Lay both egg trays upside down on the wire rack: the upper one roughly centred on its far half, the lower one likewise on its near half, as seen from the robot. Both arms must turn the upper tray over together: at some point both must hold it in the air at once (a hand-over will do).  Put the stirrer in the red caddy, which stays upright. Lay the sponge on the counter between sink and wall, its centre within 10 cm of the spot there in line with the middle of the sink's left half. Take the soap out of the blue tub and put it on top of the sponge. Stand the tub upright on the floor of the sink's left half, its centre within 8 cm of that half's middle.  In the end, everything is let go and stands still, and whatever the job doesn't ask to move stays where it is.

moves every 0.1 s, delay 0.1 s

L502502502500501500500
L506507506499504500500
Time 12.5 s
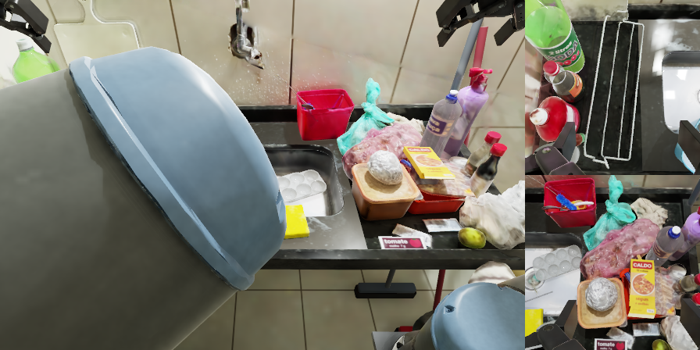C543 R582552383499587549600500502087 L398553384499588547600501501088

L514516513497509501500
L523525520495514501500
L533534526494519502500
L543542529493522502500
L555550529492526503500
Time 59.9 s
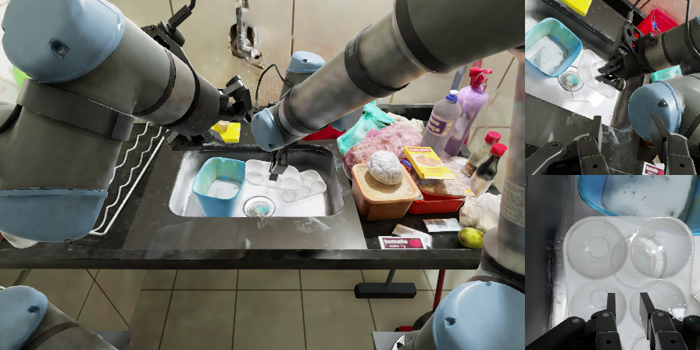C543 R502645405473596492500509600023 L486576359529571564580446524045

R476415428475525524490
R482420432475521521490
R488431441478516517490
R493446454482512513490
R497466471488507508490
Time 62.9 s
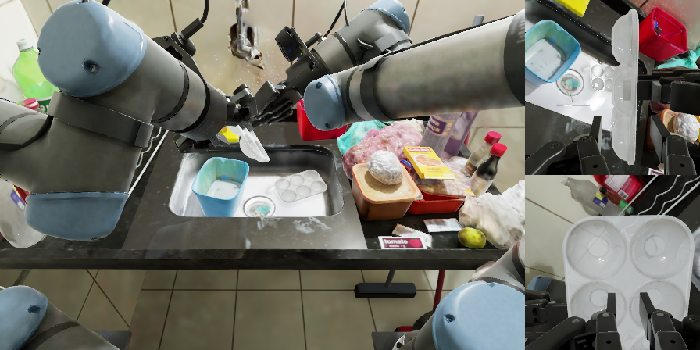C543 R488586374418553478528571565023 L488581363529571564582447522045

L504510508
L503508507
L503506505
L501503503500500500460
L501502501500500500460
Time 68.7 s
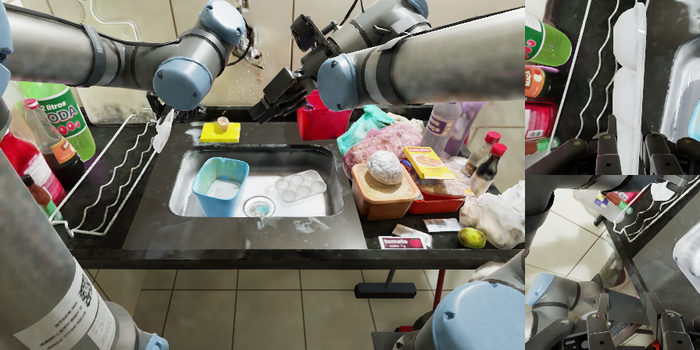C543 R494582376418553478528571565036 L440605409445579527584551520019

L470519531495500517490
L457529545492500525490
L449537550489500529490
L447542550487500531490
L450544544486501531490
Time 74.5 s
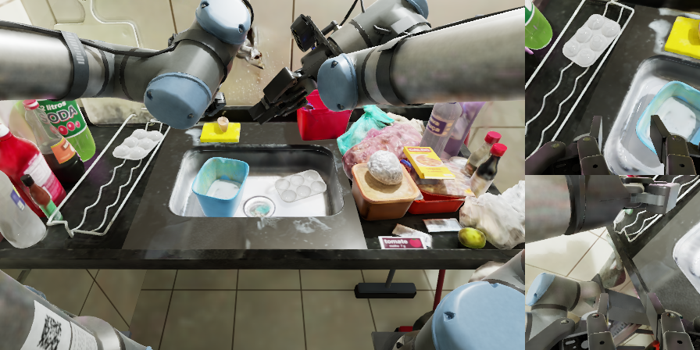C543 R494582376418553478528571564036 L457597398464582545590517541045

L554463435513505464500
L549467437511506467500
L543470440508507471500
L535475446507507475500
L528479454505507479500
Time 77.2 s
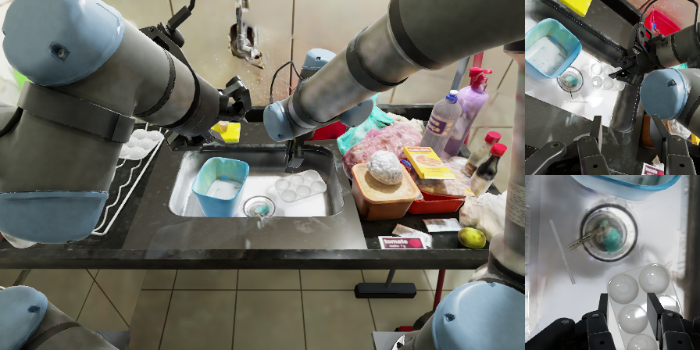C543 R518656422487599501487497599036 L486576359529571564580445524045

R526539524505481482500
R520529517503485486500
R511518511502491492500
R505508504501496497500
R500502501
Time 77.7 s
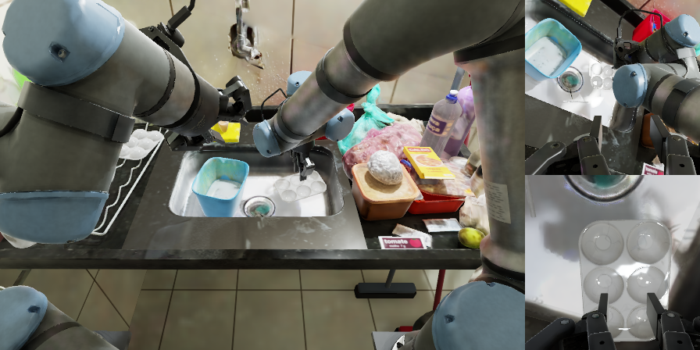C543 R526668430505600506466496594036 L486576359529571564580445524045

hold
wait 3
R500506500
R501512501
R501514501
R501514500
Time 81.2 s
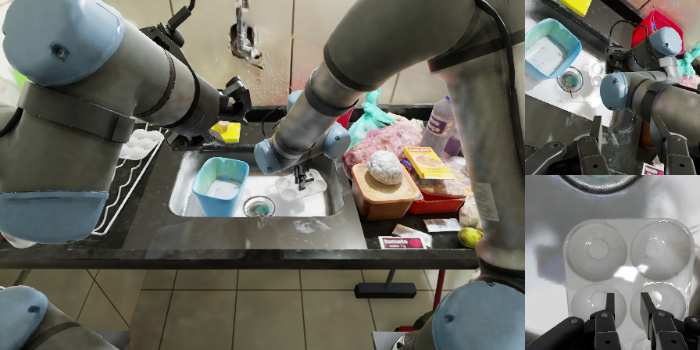C543 R526680430505600506466496594024 L486576359529571564580445524045

R500486501
R500485501
R500481501
R500485501
R500491501
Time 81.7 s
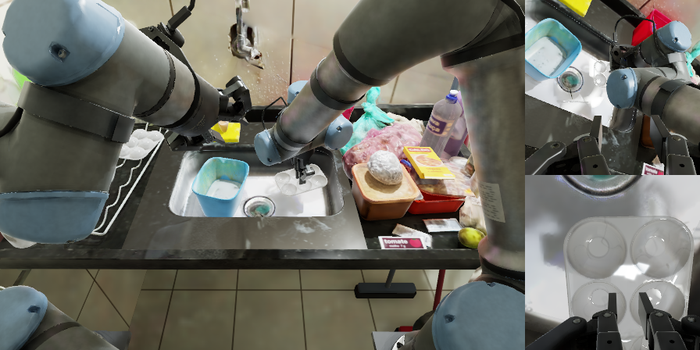C543 R527673430505600506466496594021 L486576359529571564580445524045

R499497500
hold
hold
hold
hold
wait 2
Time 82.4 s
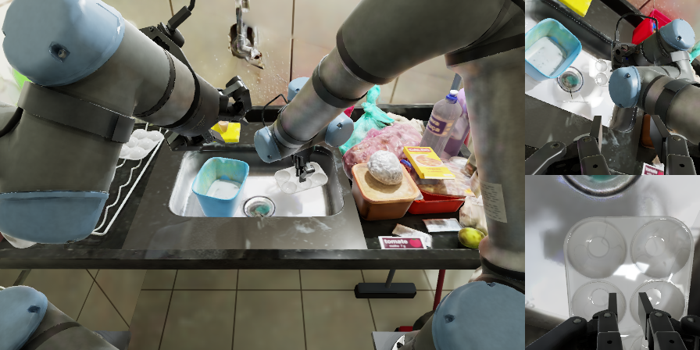C543 R526672430505600506467496594021 L486576359529571564580445524045

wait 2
R499498499500501501490
R493492495499504504490
R485483490498509509490
R477473484497514513490
R471463478496518517490
R465454473494522519490
R461445468491524522490
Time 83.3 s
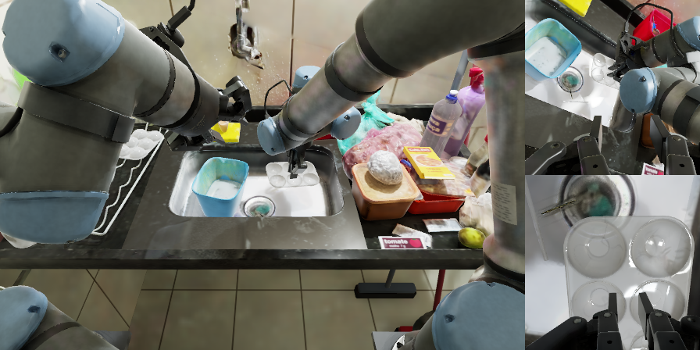C543 R517661424488599502485496599021 L486576359529571564580445524045

R459438463488525524490
R460432458486524525490
R462427455483524524490
R465423453481522523490
R469422450478520523490
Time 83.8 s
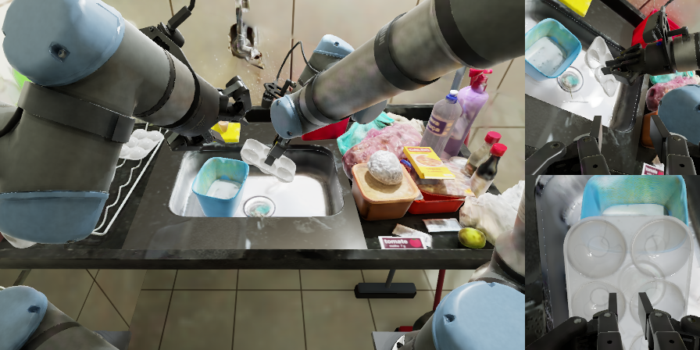C543 R498628404449586492524523594021 L486576359529571564580445524045

R474424449478517521490
R480428450477515519490
R485433454479512516490
R490441458480509514490
R494451465484506511490
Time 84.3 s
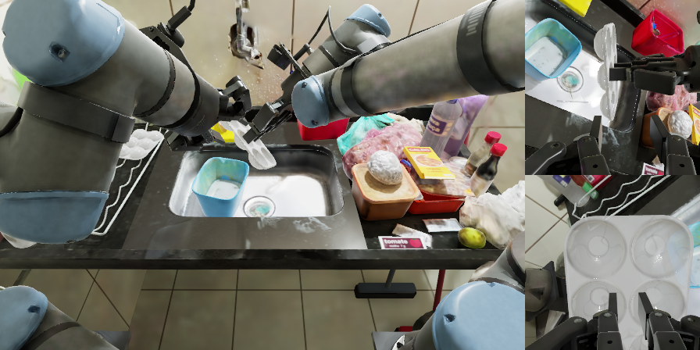C543 R489596382424563481531560574020 L486576359529571564580445524045

R497464473487504509490
R499479483492502505490
R500491493496501502490
R500498499
hold
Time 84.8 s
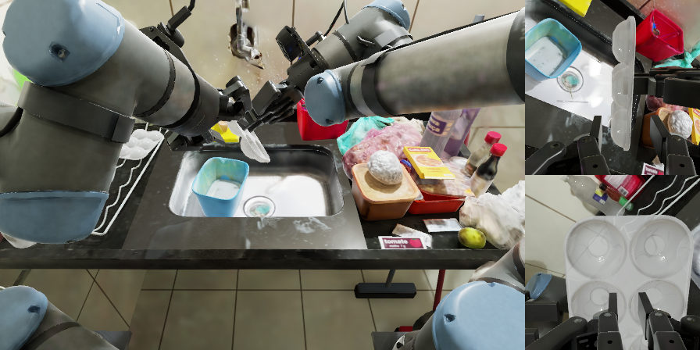C543 R488586374419554476528571564020 L486576359529571564580445524045

hold
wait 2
L502505503500501501500
L503509507
L505513510501502502500
L504513510
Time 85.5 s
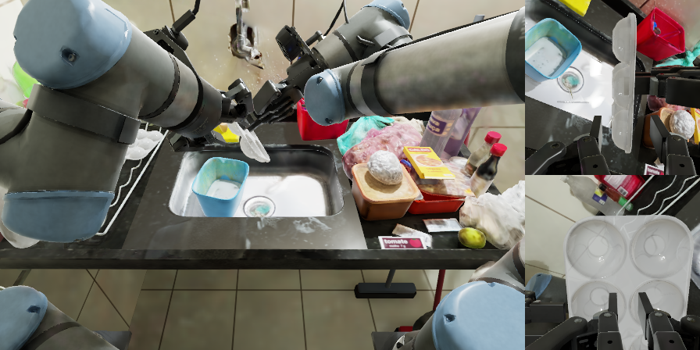C543 R488586374419554476529571564020 L487578360529571564581446523045

L503509506
L503508506
L504507507
L505510509
L504509508
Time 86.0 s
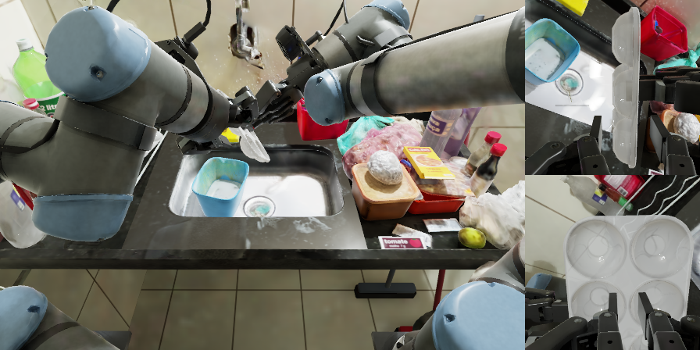C543 R488586375419554476529571564020 L489582364529571564582447522045

L503509507
L502506505
L501503503500500500460
L501501501500500500460
L500500500500500500460
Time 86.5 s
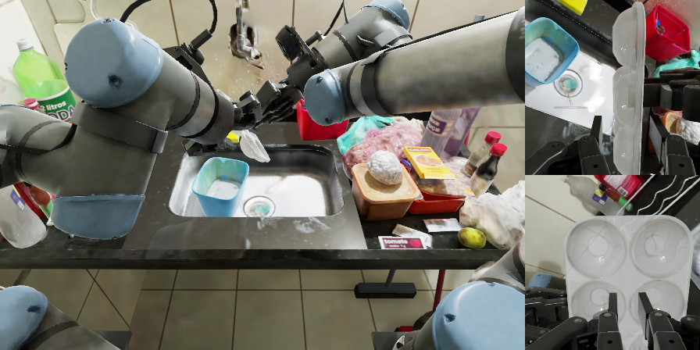C543 R488586375419554476529571564020 L490585366529571564582447522037

L500500500500500500471
L500499500500500500481
L501500500500500500481
R500500500500500500516 L500500500500500500481
R500500500500500500516
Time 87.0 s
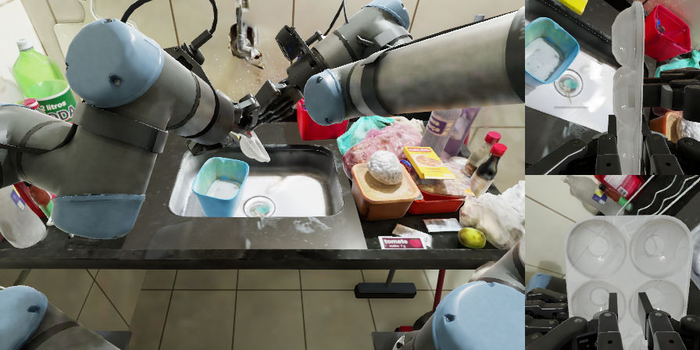C543 R488586375419554476529571564020 L490585366529571564582447522019

R500500500500500500516
R500500500500500500509
R503498500
R505497501
R507496502
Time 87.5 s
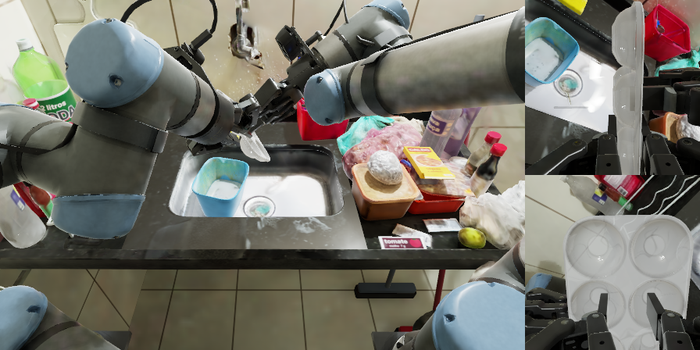C543 R489586375419554476529571564036 L490585366529571564582447522019

R506496502
R506496501
R505496501
R504497501
R504497501
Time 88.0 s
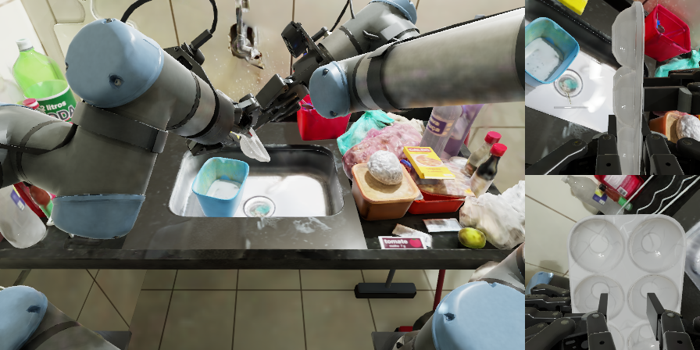C543 R491585375419554476529571564036 L490585366529571564582447522019

R504497501
R504497501
R503497501
R503498501
R503498501
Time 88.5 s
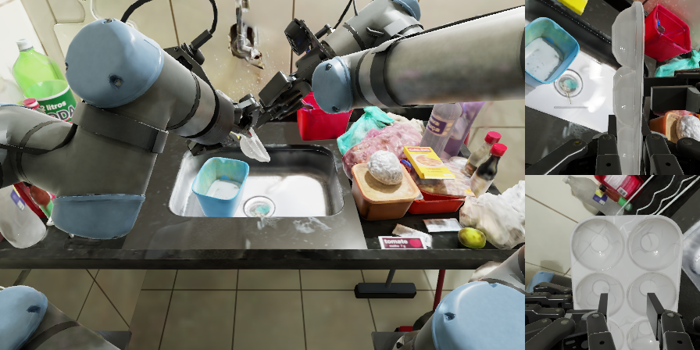C543 R492584376419554476529571564036 L490585366529571564582447522019

R503498501
R503498501
R503498501
R503498500
R503497500
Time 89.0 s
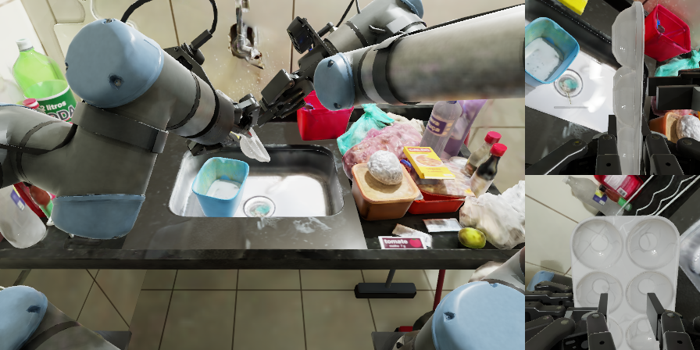C543 R494583376419554476529571564036 L490585366529571564582447522019

R503497501
R503498501
R502498501
R502499500
hold
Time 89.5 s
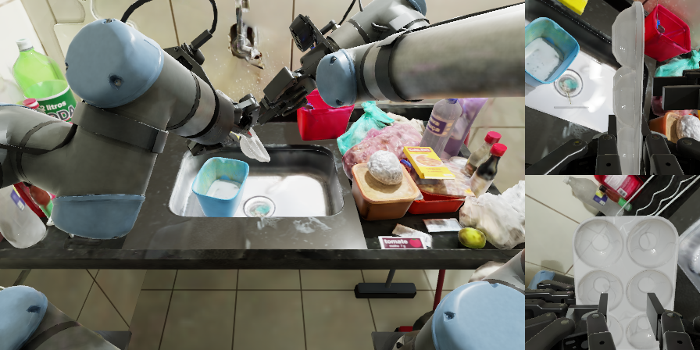C543 R494582376419554476529571564036 L490585366529571564582447522019

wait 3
L498503502500500502490
L490511509499498506490
L477524518498496513490
L463536527496494519490
L449544531495493526490
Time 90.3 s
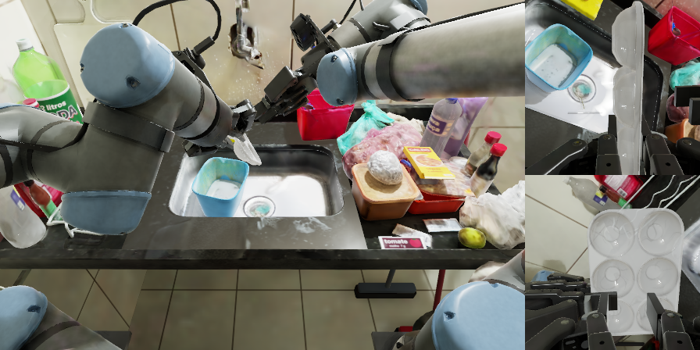C543 R495582376419554476529571564036 L483592372517576563587459527019

L437551531493492531490
L427553528490493536490
L420553524487494539490
L415549518484495541490
L414542511482496542490
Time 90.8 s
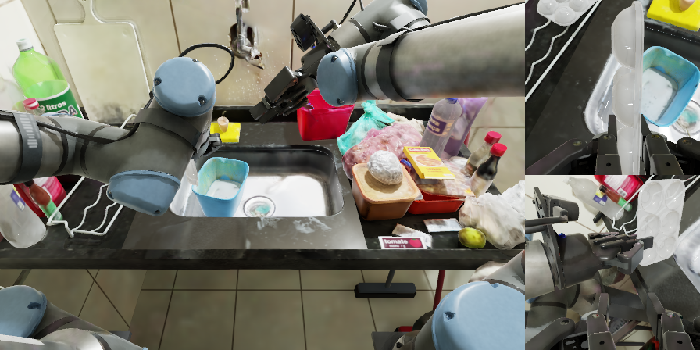C543 R495582376419554476529571564036 L454613382471581551592509538019

L416535505479498542490
L421527500476499541490
L428520497475500538490
L437513496475501535490
L447508497477502531490
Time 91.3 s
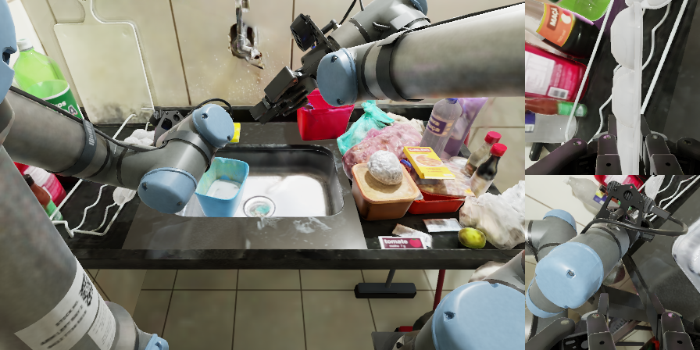C543 R495582376419554476529571564036 L415627383421557522561576522019

L457505497478502527490
L468502498482502522490
L478501499485502516490
L487500500491501510490
L494501500496500504490
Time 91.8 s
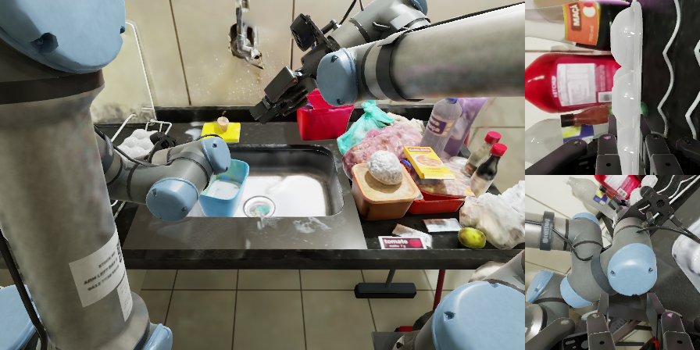C543 R495582376419554476529571564036 L402628382407535513535594498019

hold
hold
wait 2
L500506501
L500512501
L500516500
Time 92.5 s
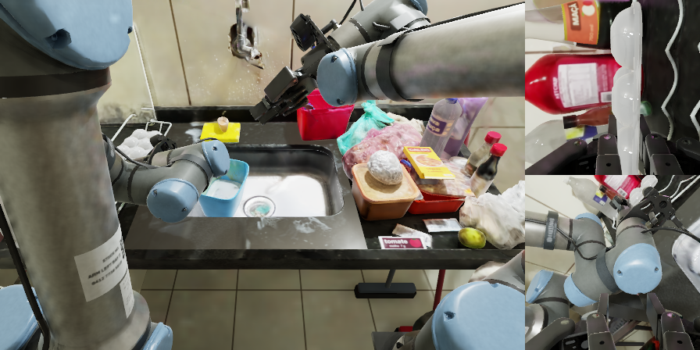C543 R495582376419554476529571564036 L401630382406533512532594496019

L500516499
L500516499
L500516499
L500513499
L500510499
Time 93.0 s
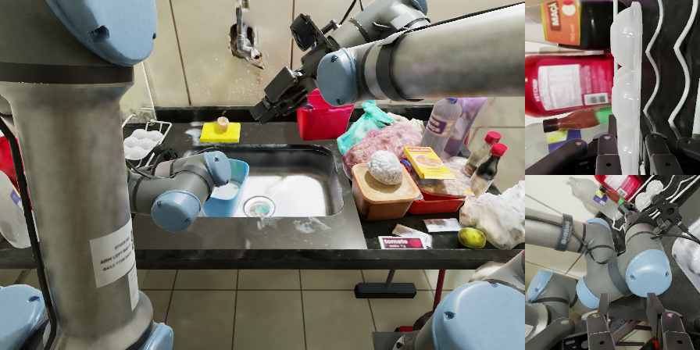C543 R495582376419554476529571564036 L401637382406533512532594496019

L500507500
L500506500
L500505499
L500503499
hold
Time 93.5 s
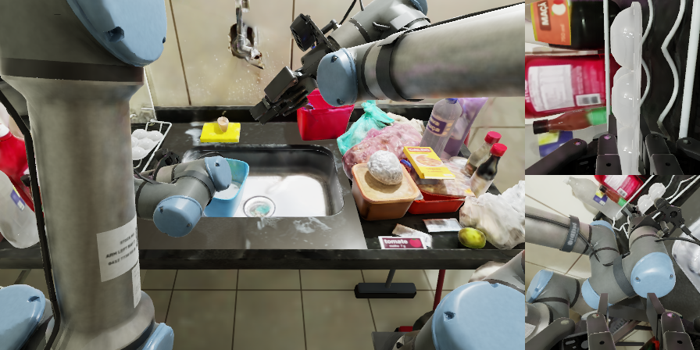C543 R495582376419554476529571564036 L401639382406533512532594496019

hold
L500501500500500500515
L500501500500500500515
L500501500500500500515
L500500500500500500508
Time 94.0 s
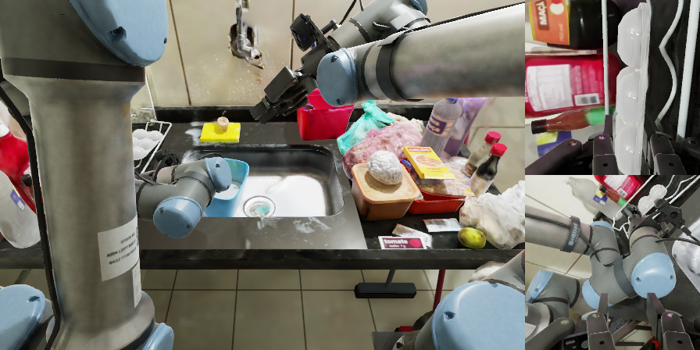C543 R495582376419554476529571564036 L401640382406533512532594496029

L505497499
L510493499
L510493500
L509493500
L510493499
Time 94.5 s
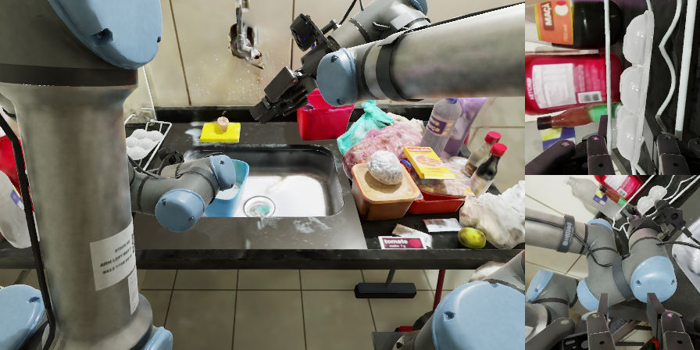C543 R495582376419554476529571564036 L403638382406533512532595496033

L509494499
L508492500500500500512
L507490499500500500512
L510485499500500500511
L510487499
